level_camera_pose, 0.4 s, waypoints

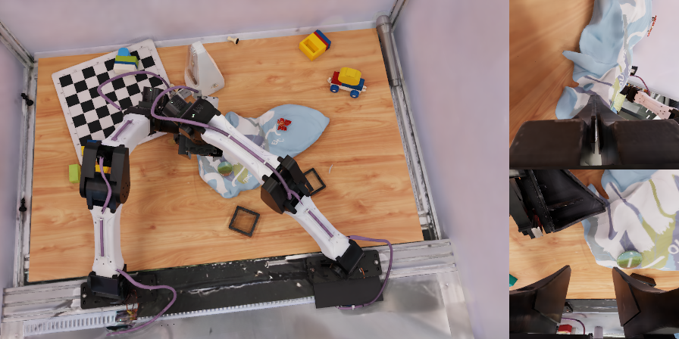R -143 1171 420, -6 99 16, 100 7 -6, 59. L -138 1236 489, 87 49 5, 48 -87 8, 0. Camera 1274, 0 95 31, 100 0 0
R464793355494599516600507494059 L465809372587549505548413508000

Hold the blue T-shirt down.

R464793355494598516600507495059 L461809375589545506544411504000
